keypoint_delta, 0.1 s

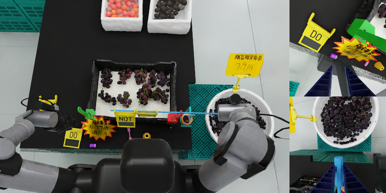R 434 1077 239, 32 93 19, -3 21 -98, 17. L -370 1168 186, 17 98 7, 84 -18 51, 28. Camera 1394, 1 96 29, 100 -2 0

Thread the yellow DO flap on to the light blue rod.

R500500500499504483500497516 L485535501495503503504500477
